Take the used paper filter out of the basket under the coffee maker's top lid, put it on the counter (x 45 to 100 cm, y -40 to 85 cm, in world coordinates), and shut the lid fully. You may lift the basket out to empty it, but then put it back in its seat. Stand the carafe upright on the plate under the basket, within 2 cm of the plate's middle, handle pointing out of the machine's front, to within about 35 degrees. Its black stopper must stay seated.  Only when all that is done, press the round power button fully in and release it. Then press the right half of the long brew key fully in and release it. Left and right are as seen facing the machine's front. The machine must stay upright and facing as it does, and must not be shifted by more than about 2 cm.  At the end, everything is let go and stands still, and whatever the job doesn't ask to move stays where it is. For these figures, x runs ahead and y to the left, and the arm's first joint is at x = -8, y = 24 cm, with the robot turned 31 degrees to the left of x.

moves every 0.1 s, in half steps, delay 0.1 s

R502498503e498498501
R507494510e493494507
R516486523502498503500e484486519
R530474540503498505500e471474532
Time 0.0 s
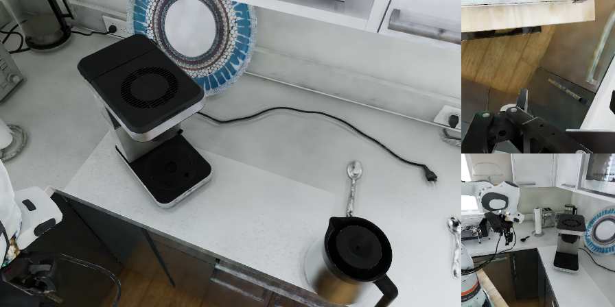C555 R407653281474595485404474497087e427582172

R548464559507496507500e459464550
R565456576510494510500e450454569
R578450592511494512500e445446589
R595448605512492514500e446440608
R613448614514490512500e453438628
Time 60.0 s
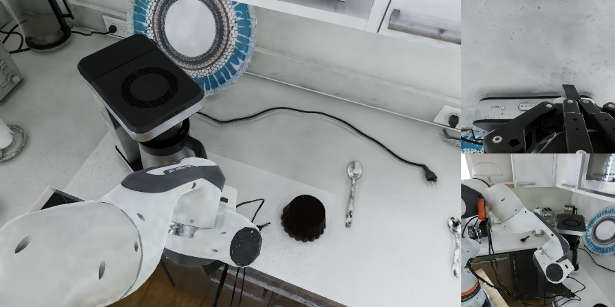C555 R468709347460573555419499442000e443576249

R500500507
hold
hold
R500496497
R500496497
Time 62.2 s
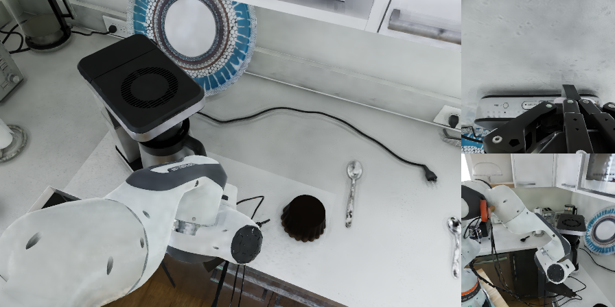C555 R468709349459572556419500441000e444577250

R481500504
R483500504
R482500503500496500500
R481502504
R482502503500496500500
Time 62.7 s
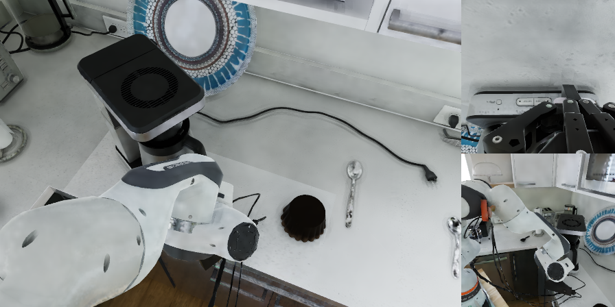C555 R465709350458572555420500440000e444577251

R481502504
R479502505500494500500
R482502505
R481502508
R481502511
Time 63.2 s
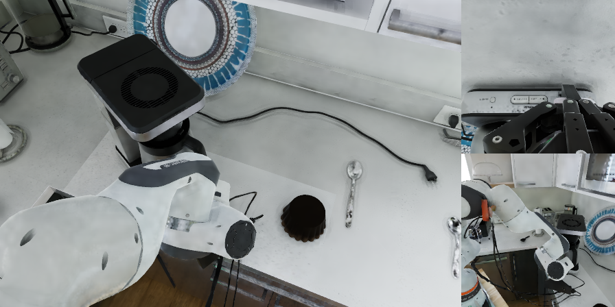C555 R463709350457571555421500439000e444577251

R480502517
R478502520
R476502524
R472502529
R500500500500500500500
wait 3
R525502490500504500500
R550504480499508498500
R546504482499508498500
R550502502
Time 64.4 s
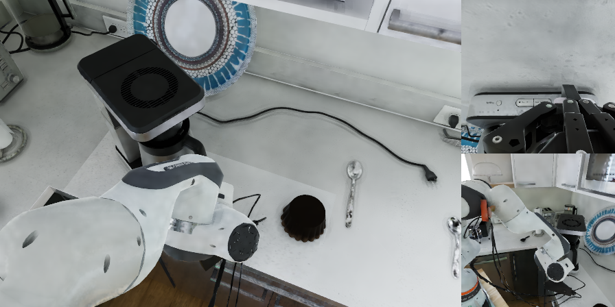C555 R466709350458572555420500440000e444577250

R545502520
R545502532
R542506536
R537514535
R533518533495498503500
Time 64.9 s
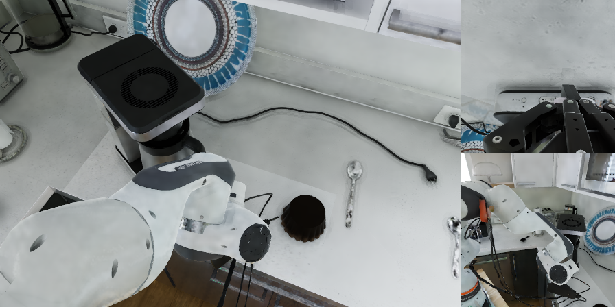C555 R474707351461572558418502442000e445577251

R528520529495498503500
R526520526495498503500
R524520524495498503500
R523518523495498503500
R523518523495498503500
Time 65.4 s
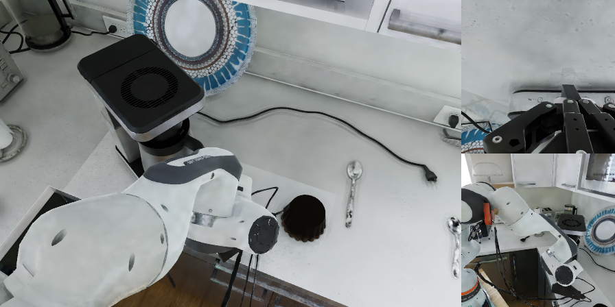C555 R477707355461571558419503442000e448579253

R518518519495498503500
R515518514493498505500
R510518510493498505500
R509518509493500505500
R507518507495500503500
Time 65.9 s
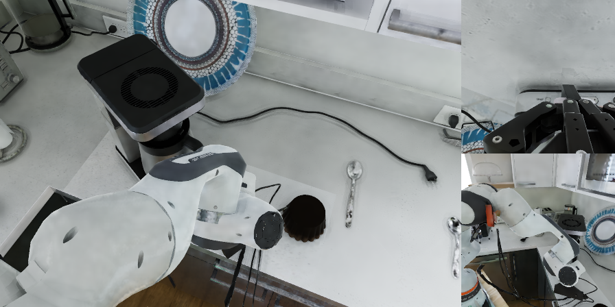C555 R479707357460571558419502441000e450581254

R507518507495500503500
R507516507
R506512505
R505506504
hold
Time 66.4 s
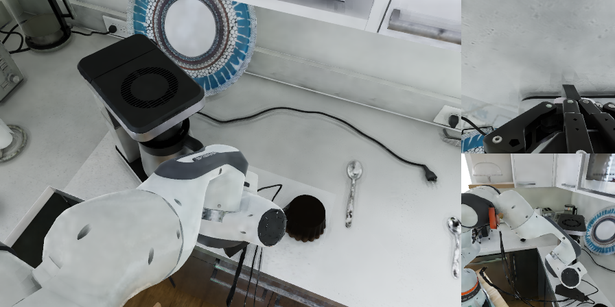C555 R480709357459572556419500441000e451582255

hold
R497496500
R496496498
R496496498
R498496497
R498496497
R498496497
R498496497
R498496497
R498496497
R498496497
R498498497
R497500495
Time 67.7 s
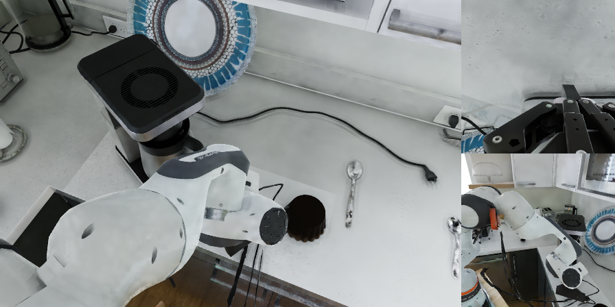C555 R480709358459572556419500441000e452583255

R497502495
R495502496
R499500498
R494500502
R489500505500498500500
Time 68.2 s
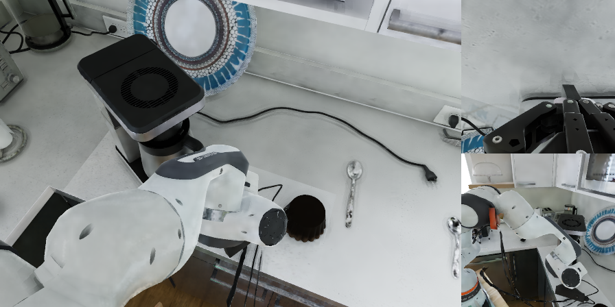C555 R480710357459572556419500441000e451582255

R487500506
R484500509500496500500
R482500510
R487500509
R487500509500496500500
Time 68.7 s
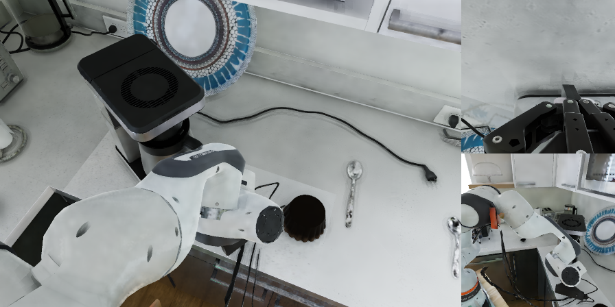C555 R478709358458572556420500440000e451582255

R486500508
R490502507
R486502508499496498500
R486502508
R487502506
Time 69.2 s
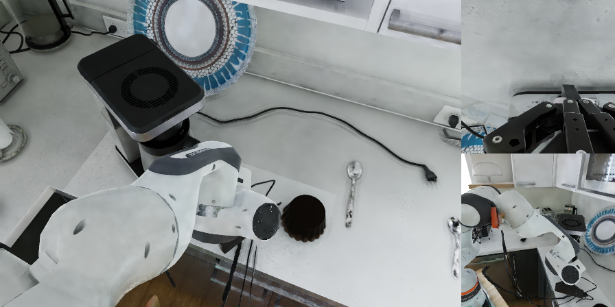C555 R475709359457572555421500439000e450582256

R490502510
R490502514
R488502518
R487502524
R485502527
R482502534
R500500500
hold
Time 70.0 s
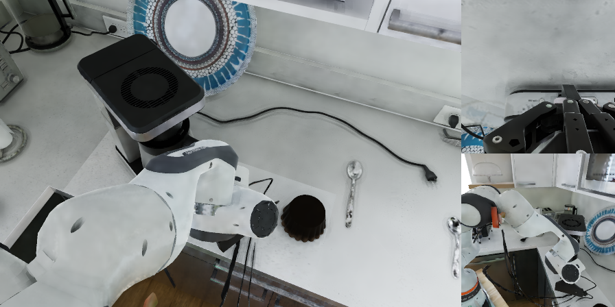C555 R474709359456572554422500438000e450582256

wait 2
R528500491500504500500
R552500481500510500500
R565484460500510500500
R566468441500508500500
R549434420501502502500
R531408405501496502500
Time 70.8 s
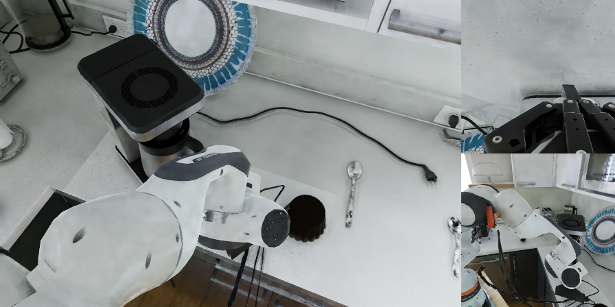C555 R482707354459572556419500441000e450580253

R517382403501494502540
R511368407500494500540
R506356421500498500540
R502352430499500498540
R503350437499500498540
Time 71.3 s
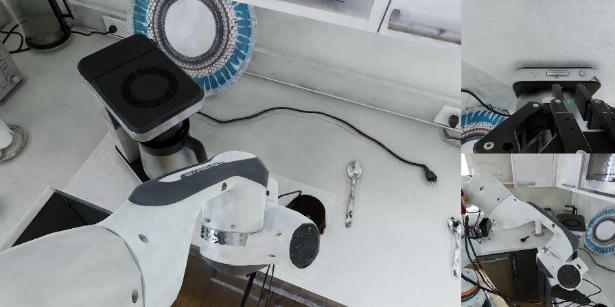C555 R487686339457571555421500438024e440572240

R503352442499500498540
R504396456500502500540
R505442472500502500540
R504482485498502501532
R505504494498500501524
